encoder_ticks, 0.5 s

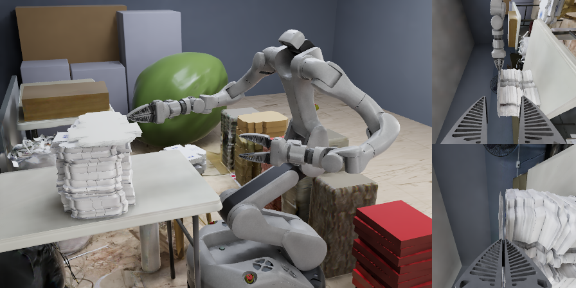R joints -59 -51 -33 -122 136 26 -7, 692 -134 277, 95 31 0, 0 0 -100, 1. L joints 120 29 -48 -112 47 -69 9, 339 263 240, 72 -70 0, 0 0 -100, 69. Camera 965 1687 814, -32 -88 -34, -94 34 0
1379,1463,1676,665,3594,2348,1974,1,3419,2375,1502,769,2584,1265,2151,69

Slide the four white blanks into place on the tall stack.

1367,1458,1681,658,3594,2350,1978,22,3419,2375,1502,769,2585,1266,2151,70
